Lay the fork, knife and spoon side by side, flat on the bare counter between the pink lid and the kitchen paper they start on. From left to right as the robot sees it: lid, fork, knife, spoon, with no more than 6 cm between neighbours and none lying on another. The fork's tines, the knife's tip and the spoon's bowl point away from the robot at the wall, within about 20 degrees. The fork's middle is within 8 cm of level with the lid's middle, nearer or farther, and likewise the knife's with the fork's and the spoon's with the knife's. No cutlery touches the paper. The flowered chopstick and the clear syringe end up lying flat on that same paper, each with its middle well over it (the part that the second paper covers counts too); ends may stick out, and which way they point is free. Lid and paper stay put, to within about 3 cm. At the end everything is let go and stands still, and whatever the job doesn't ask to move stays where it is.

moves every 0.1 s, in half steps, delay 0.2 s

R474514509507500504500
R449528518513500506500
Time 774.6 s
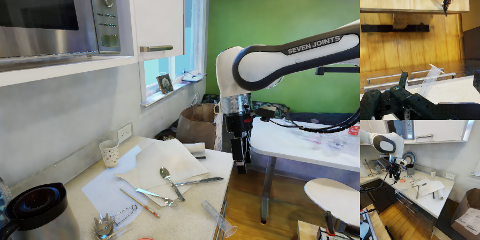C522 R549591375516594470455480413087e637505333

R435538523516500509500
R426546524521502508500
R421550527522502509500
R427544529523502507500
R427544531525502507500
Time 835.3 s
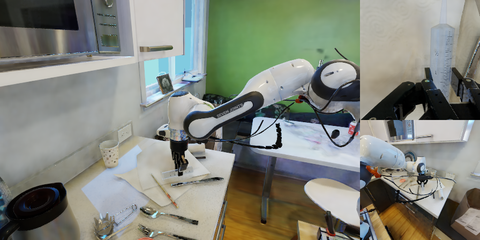C522 R499634434499600504537504407030e607533390

R501486496
R501474496
R503448497
R503424497
R528424483498506499500
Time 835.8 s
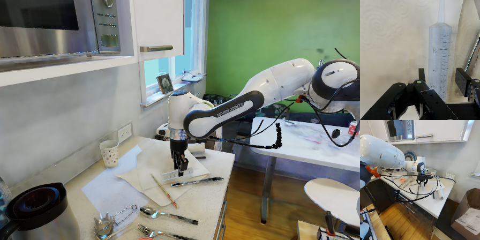C522 R499633433499600504537504407046e607533390

R548436472496510499500
R563454464496512499500
R558476471499510498500
R553500474499512498500
R545516475498512499500
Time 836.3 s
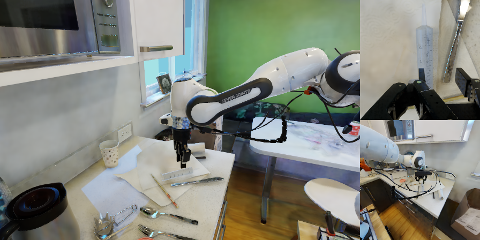C522 R503620430499600502533502406046e612526385

R536524477498512501500e516472467
R528524481499512504500e513474470
R523518486501510504500
R519514493503510503500
R516512494503510503500
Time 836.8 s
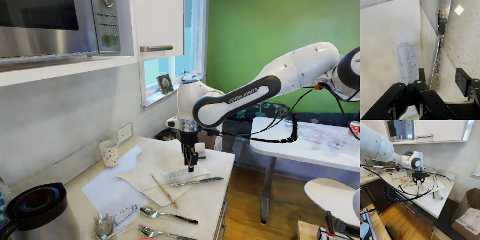C522 R510622425502600499528499404046e615522381

R514510496503510505500
R514510496503510505500
R511508497503508505500
R506504500503506505500
R502502501503504505500
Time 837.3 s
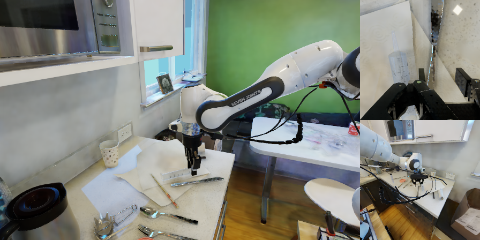C522 R513625423502600499525499403046e616520379

R499500502503504505500
R498498501500504506500
R498498501500504506500
R499498502501504504500
hold
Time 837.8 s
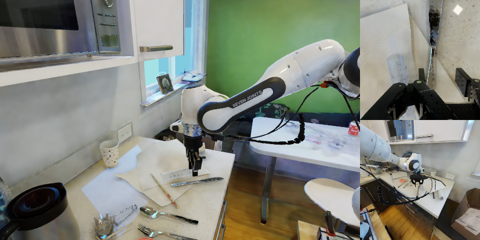C522 R514625423502600499524499403046e616520378

hold
hold
hold
hold
hold
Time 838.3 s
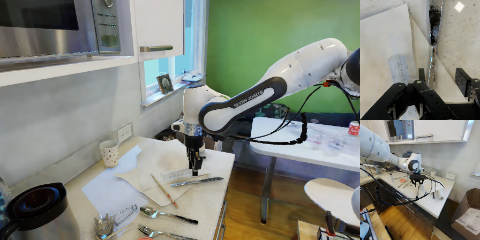C522 R514625423500600500523500403046e617519377

hold
R499522502500502500478
R499540502500502500478
R499552504500502500482
R496556507500502500492
R491552508
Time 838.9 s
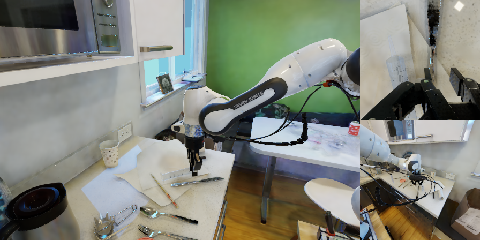C522 R514627422500600500521500402028e617519377

R490546507
R488542507
R488538507
R489536509
R489536509
